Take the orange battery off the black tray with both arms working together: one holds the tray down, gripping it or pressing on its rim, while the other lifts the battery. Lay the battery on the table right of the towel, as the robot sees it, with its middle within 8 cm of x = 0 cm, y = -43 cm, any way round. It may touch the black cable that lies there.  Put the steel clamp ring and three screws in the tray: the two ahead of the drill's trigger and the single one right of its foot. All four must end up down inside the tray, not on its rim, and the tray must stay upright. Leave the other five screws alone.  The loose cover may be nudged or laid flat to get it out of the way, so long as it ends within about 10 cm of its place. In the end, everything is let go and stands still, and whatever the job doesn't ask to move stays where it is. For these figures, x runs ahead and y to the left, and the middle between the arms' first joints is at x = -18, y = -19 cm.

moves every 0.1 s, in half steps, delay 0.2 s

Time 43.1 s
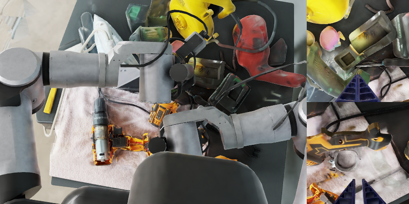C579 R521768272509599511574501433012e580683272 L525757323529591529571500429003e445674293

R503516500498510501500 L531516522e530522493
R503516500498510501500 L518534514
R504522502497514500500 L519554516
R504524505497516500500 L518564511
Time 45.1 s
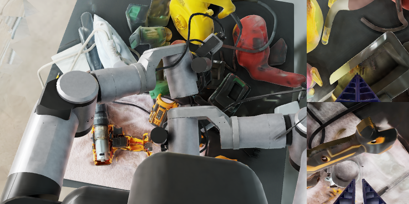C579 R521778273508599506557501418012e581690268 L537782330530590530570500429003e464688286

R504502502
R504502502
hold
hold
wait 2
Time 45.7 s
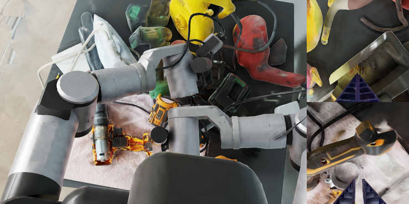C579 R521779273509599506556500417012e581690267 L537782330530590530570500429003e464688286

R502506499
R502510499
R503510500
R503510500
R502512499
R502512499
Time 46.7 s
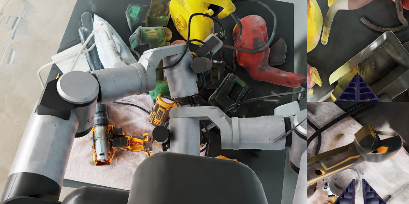C579 R522783274509599506556500417012e581692266 L537782330530590530570500429003e464688286

R499512498
R499510498
R499506498
hold
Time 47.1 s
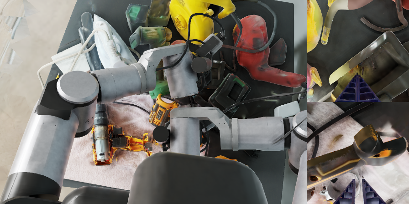C579 R522785274509599506556500417012e580692266 L537782330530590530570500429003e464688286

hold
hold
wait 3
R500500500500500500495 L500500500500500500514
R500500500500500500495 L500500500500500500511
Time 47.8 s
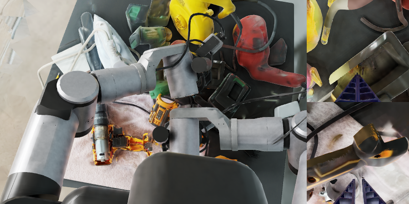C579 R522785274509599506556500417011e580692266 L537782330530590530570500429004e464688286

R500500500500500500494 L500500500500500500507
R500500500500500500495
R500500500500500500495
hold
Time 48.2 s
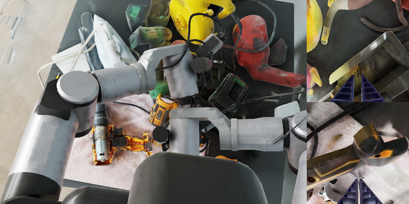C579 R522785274509599506556500417005e580692266 L537782330530590530570500429013e463688286

hold
R500500500500500500504
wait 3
R499494496 L494472495
R496488491 L486442491
R496486491 L488440497
R497482492500496500500 L491442494
R495474494502494499500 L486436491
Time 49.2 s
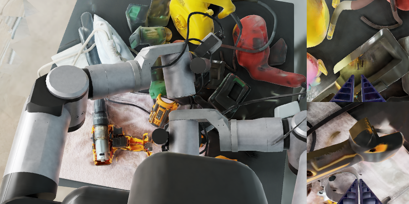C579 R521783272509599506557500418005e580692266 L535772328530591530570500429013e457683289

R497472492502494499500 L485428494
R498450497503484498500 L463428480498500501500
R500428500504474495500 L440428470
R500424510505472496500 L433454468500498503500e427486500
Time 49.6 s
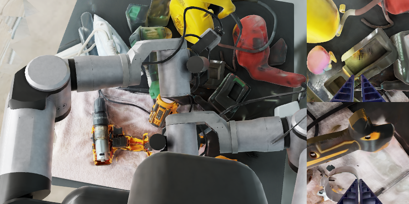C579 R521777270510599508563500422005e580689268 L530760326530591529570500429013e449678292

R501432512505474496500 L439478466497498502500e438498491
R504436512505476496500 L438492467
R512452533511482494500 L434490472497498502500
R523466558514488492500 L434490469
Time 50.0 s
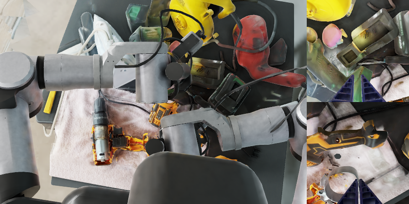C579 R521763271511599512577500436005e579682273 L516753319528592528571500430013e436675291

R528474567514490489500 L437490470498498504500
R529484568517494490500 L436492471496498505500
R530494570517494490500 L437492472
R534500569516494488500e502472509 L435492474497498502500
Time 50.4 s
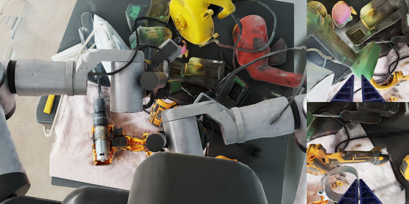C579 R525758283515596524582501443005e580676275 L503751313525593526572500431013e424671289

R522500546510498493500e499474508 L461494482
R522500546510496493500 L460492487e464496479
R527500560516494491500 L445488484498498501500e451490472
R533498570517496490500 L431490482498498504500
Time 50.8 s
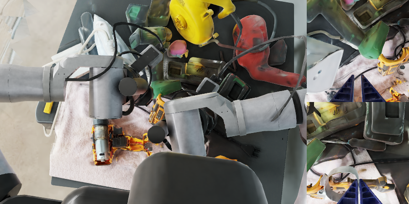C579 R530758294520592533584501446005e580672277 L493750309524594525572500431013e414668285

R521498544510498493500 L459492488
R522498546512498493500 L466494491498500501500
R526500561516494491500 L460490490
R532500569514494489500 L451490492498498501500
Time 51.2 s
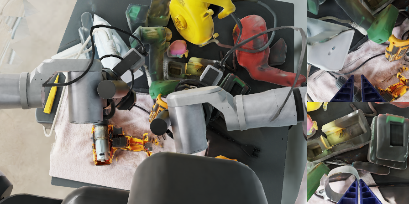C579 R535758306524587543586501449005e580670277 L483748306523594524572500431013e406665279

R522498546510498493500 L471494494
R524506545511494494500 L478496497
R525514554512488493500 L479496496498500501500
R531516552510490493500 L478496497
